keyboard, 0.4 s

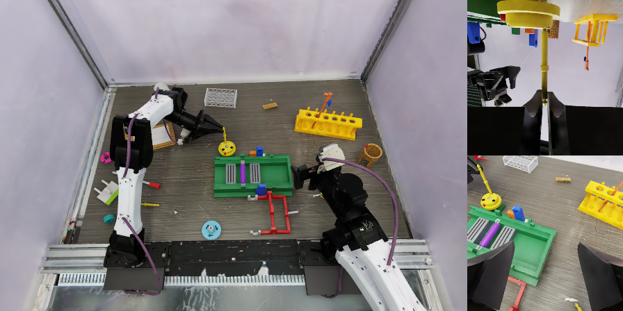R 192 748 397, -34 18 92, 94 0 35, 79. L -76 826 578, 86 48 -20, 20 5 98, 6. Camera 950, -3 87 50, 100 3 0

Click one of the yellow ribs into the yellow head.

L> a1 f2 x6
